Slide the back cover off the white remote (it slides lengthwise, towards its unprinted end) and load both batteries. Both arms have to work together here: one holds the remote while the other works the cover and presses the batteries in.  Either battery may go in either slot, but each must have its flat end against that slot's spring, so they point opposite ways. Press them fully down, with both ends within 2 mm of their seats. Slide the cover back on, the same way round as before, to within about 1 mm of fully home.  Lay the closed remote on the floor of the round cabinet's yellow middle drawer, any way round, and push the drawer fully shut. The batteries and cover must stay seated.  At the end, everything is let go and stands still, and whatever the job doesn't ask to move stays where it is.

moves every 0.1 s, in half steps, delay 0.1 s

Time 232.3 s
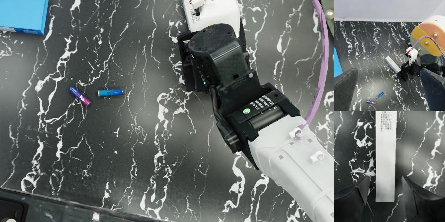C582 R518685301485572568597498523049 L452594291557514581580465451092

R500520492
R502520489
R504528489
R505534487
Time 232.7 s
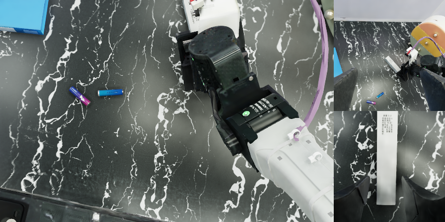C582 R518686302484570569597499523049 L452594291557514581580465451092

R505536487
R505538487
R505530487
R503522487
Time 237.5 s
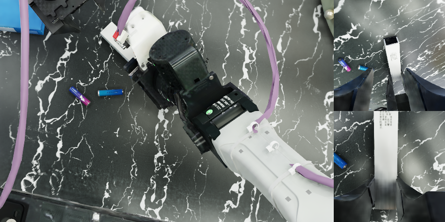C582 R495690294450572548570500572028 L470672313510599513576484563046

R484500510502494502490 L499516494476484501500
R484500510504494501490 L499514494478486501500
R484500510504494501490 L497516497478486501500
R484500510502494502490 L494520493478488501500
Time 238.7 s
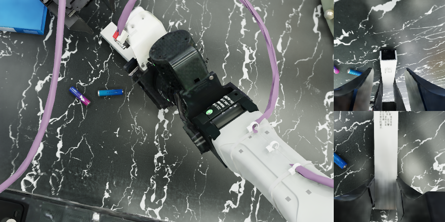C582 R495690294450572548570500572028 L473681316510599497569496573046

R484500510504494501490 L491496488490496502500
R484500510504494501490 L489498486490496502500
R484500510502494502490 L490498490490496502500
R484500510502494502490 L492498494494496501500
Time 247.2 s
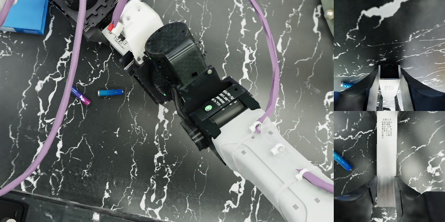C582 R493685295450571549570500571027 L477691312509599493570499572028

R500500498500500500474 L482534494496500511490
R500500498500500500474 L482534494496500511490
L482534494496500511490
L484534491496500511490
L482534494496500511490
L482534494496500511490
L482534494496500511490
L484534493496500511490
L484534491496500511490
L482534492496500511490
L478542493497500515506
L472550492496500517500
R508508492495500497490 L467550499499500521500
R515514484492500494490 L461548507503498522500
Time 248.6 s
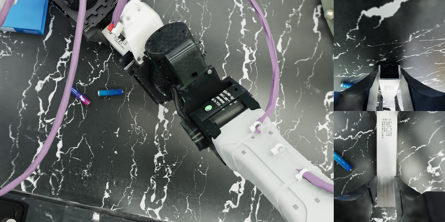C582 R493685295450572549570500571027 L477691312509599493570499572029

R521522477488502491490 L458548514505498523500
R527530467483502488490 L453548519508496525500
R534538459480502484490 L446548525508496527500
R540544450475502481490 L442548532513494530500
R546552442470502478490 L439548538515494531500
R551556437468502477490 L436548543515494531500
R555558434466502477490 L434548546518494533500
R556552432468502477490 L434548546518494533500
R558548429468502477490 L434548546518494533500
R560546429468502477490 L434548546518494533500
R562542429468502477490 L434548546518494533500
R556538432470502478490 L434548546518494533500
R552536439473502481490 L434548546518494533500
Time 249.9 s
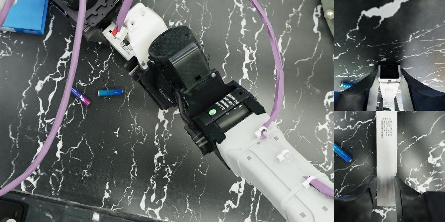C582 R496685292453574547571500571027 L477691312509599493570499571029

R547536444473502481490 L434548546518494533500
R542536449476502483490 L434548546518492533500
R539534454476502485490 L434548546518492533500
R537534455476502485490 L434548546518494533500
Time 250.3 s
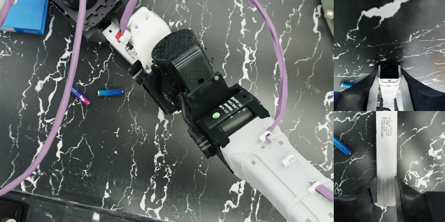C582 R498685291454576546571500571027 L477691312509599493570499571029

R537534455476502485490 L434548546518492533500
R537534455476502485490 L434548546518494533500
R535534457478502486490 L434548546518494533500
R532534460478500486490 L434548546518494533500
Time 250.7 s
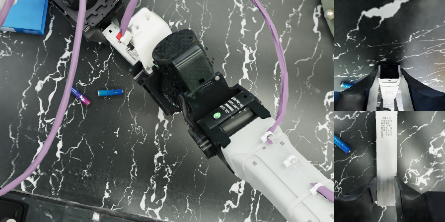C582 R499685290455577546571500570027 L477691312509599493570499571029

R527532465481500488490 L434548546517494531500
R523530468483500489490 L434548546517494531500
R522530470483500489490 L434548546518492533500
R522530470485500489490 L434548544518492533500
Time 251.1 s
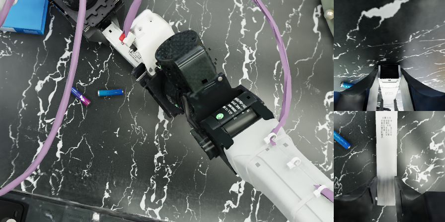C582 R500685289455577544571501570027 L477691312509599493570499571029

R520530471485500489490 L434548544518494533500
R520530471485500489490 L434548544517494531500
R508516488498500498490 L442546536512494528500
R494502501510498508490 L452542525510496524500
R491484506513498511490 L460540515505498521500
R488470509513496511490 L469538507502498518500
R488458511510496508490 L475536498497500515500
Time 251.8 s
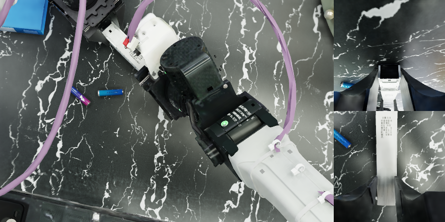C582 R500685289453575547571501570027 L477691312509599493570499571029

R489446513508496508490 L483534488494500512500
R512450528510498508490 L483534488494500512500
R535454545512496509490 L484534491496500511500
R549458561514496509490 L484534493496500511500
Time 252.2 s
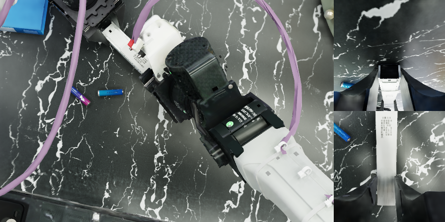C582 R502685288453576544571503570027 L477691312509599493570499572029

R540460557516496507490 L482534494496500511500
R523476546516494507490 L482534494496500511500
R506484536516490507490 L482534494496500511500
R502492534516490509490 L484534493496500511500
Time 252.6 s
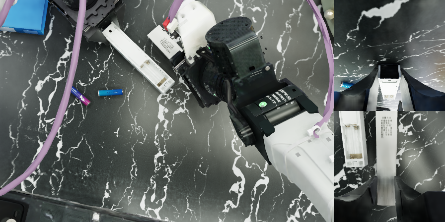C582 R513685293455577545573503568027 L477691312509599493570499572029

R503494540518492508490 L484534493496500511500
R498488546520494508490 L482534494496500511500
R485490544520492508490 L482534494496500511500
R478492540518492508490 L482534494496500511500
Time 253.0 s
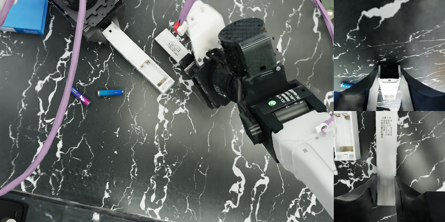C582 R516687293454577544572503569027 L477691312509599493570499572029

R477494536518492508490 L484534493496500511500
R479496535518494508490 L482534494496500511500
R479494535518496508490 L482534494496500511500
R478494540518496508490 L482534494496500511500
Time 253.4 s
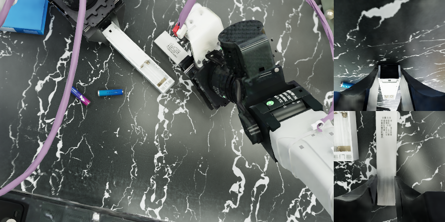C582 R516690293453577544571504570027 L477691312509599493570499572029

R480494537518496506490 L484534491496500511500
R481494533516496507490 L484534493496500511500
R484494528513496505490 L482534494496500511500
R485494526511496504490 L482534494496500511500
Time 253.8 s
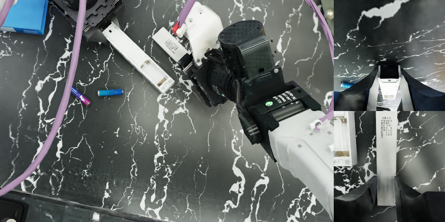C582 R515690295452575546571503570027 L477691312509599493570499572029

R485494526511496504490 L482534494496500511500
R485494526511496504490 L482534494496500511500
R487494523509496504490 L482534494496500511500
R488494521509498502490 L482534494496500511500
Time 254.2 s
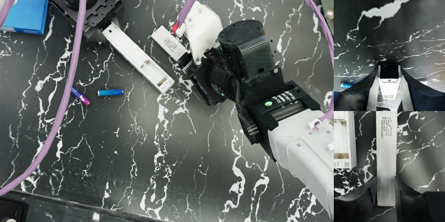C582 R514690295451574547571502571027 L477691312509599493570499572029

R489494517507498503490 L484534491496500511500
R493494514 L484534491496500511500
R494494512 L484534491496500511500
R494494510 L482534494496500511500
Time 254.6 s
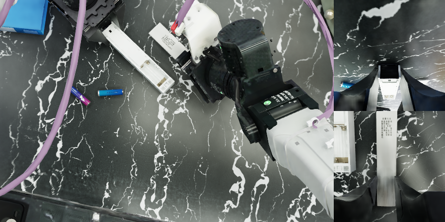C582 R514690297450572548570501571027 L477691312509599493570499572029

R496494509 L482534494496500511500
R496494509502500502514 L482534494496500511500
R496494509502500500513 L482534494496500511500
R496494509502500500512 L482534494496500511500
R498492509 L482534494496500511500
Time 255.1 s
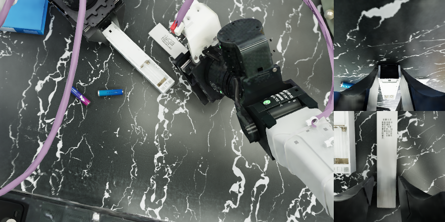C582 R513690297450572548570501572038 L477691312509599493570499572029

R499494504 L484534493496500511500
R498494502 L482534492496500511500
R500494502 L482534494496500511500
R501454496500488500500 L482534494496500511500
R504416489498474500500 L484534493496500511500
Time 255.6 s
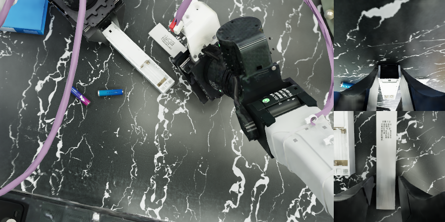C582 R513690297450572548570501572039 L477691312509599493570499572029

R491388486500460502500 L484534491496500511500
R476368483505450505500 L482534494496500511500
R448400469505442505500 L482534494496500511500
R426444453501436504500 L482534494496500511500
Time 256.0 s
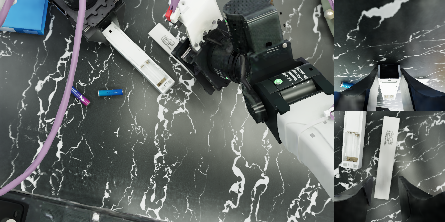C582 R512677299444572541558500581039 L477691312509599493570499572029

R415490441496438501500 L482534494496500511500
R404516438494440501500 L482534494496500511500
R414528446494450501500 L482534494496500511500
R418526453495454503500 L484534491496500511500
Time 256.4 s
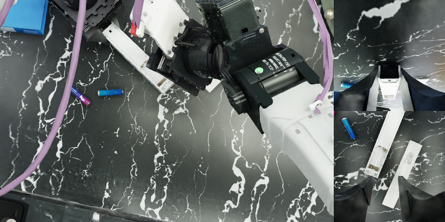C582 R501674294436573525535499594039 L477691312509599493570499572029

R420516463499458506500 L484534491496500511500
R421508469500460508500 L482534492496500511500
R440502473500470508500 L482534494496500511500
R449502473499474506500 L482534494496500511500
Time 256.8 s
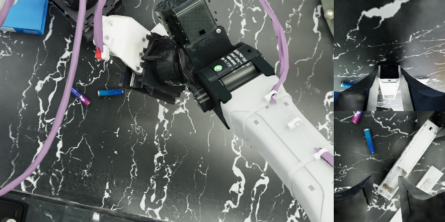C582 R489679290433573510515500599039 L477691312509599493570499572029

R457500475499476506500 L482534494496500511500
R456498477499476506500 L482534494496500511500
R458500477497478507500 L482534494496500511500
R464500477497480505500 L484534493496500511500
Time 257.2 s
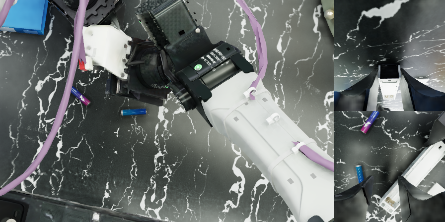C582 R485680288432573506508499600039 L477691312509599493570499572029

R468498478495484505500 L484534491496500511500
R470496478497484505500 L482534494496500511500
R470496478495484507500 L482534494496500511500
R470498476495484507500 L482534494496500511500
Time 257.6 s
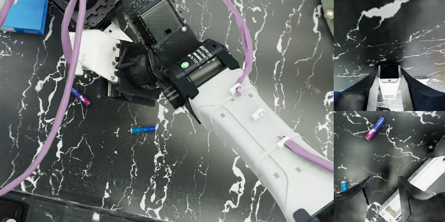C582 R481681288432573502502499600039 L477691312509599493570499572029

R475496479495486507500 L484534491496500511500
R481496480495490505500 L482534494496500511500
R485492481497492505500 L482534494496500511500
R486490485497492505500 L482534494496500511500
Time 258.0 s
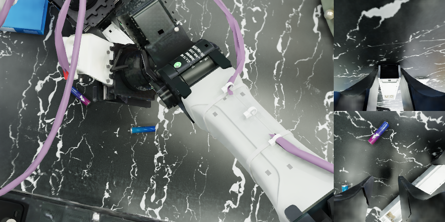C582 R480682287432573500499499600039 L477691312509599493570499572029

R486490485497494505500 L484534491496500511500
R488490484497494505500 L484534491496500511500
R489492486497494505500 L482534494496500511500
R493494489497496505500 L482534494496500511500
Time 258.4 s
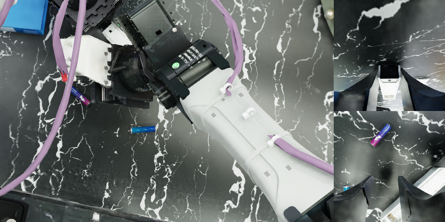C582 R479682286431572499497499600039 L477691312509599493570499572028

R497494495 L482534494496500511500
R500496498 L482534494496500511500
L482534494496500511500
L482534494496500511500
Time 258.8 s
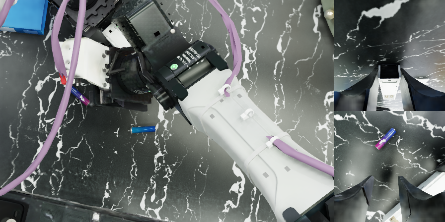C582 R478681285430571496495501600039 L477691312509599493570499572028

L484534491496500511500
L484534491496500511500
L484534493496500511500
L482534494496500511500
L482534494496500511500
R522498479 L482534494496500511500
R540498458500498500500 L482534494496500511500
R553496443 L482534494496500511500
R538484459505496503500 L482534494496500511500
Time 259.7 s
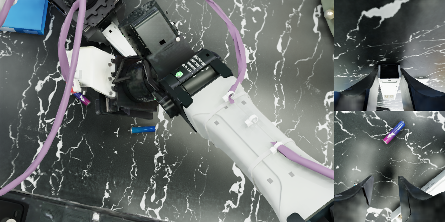C582 R482684278432573493495504600039 L477691312509599493570499572028

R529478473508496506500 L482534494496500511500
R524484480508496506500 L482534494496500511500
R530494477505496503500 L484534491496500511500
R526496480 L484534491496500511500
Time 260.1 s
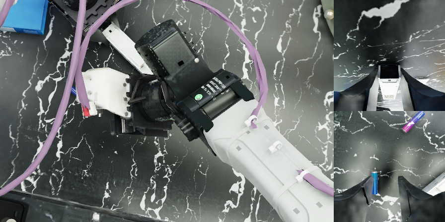C582 R486681273431572493493502600039 L477691312509599493570499572028

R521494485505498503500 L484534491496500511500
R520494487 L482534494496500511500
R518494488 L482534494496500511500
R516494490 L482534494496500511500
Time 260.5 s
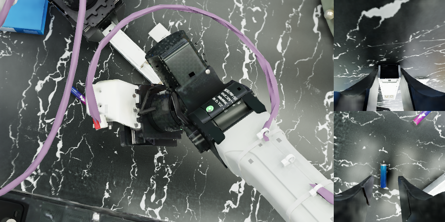C582 R489681270431572493492502600039 L477691312509599493570499572028

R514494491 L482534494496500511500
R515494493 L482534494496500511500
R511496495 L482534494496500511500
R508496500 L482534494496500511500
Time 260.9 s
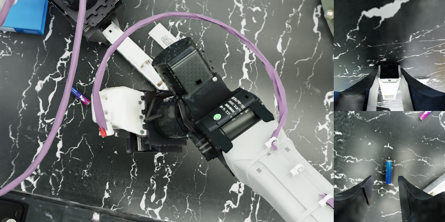C582 R491681268431572493492502600039 L477691312509599493570499572028

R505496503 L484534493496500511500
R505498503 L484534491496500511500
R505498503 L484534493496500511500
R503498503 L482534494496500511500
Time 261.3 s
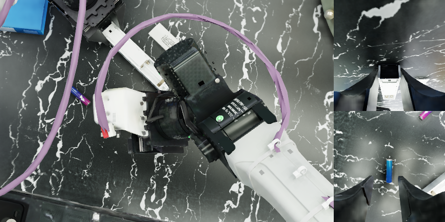C582 R492681268431572493492501600039 L477691312509599493570499572028

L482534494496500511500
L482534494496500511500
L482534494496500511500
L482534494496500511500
